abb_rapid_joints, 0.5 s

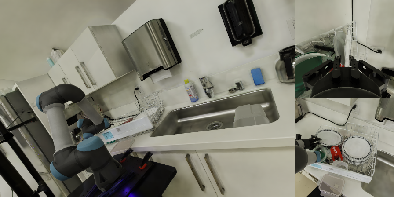R joints -124 -56 114 -190 -137 -51, 386 500 273, 86 -2 -52, 52 0 86, 30. Camera -191 -807 572, 63 76 -18, 63 -63 -45
MoveAbsJ [-123.5,-55.5,114.4,-189.8,-136.6,-51.0], vmax, fine, tool0;
g_MoveTo 29.8;

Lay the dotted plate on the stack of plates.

MoveAbsJ [-123.8,-55.6,114.2,-189.5,-136.1,-50.8], vmax, fine, tool0;
g_MoveTo 0.0;
